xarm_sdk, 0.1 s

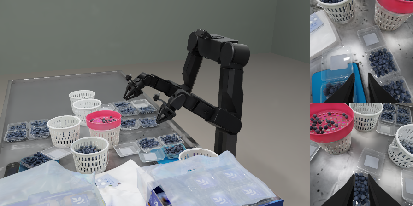R 496 -169 194, 78 19 -60, 27 -96 5, 21. L 437 221 191, 64 -16 -75, -28 -96 -3, 22. Camera 997 1681 858, -33 -88 -34, -94 35 0
right.set_servo_cartesian([495.7, -169.4, 193.8, 175.1, -53.1, 19.7])
right.set_gripper_position(178)
left.set_servo_cartesian([437.4, 221.3, 191.4, -177.7, -41.1, -17.7])
left.set_gripper_position(184)

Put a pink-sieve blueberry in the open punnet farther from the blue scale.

right.set_servo_cartesian([519.2, -158.6, 198.7, 172.9, -49.9, 25.1])
right.set_gripper_position(189)
left.set_servo_cartesian([443.3, 226.4, 196.9, -176.8, -36.0, -20.4])
left.set_gripper_position(188)
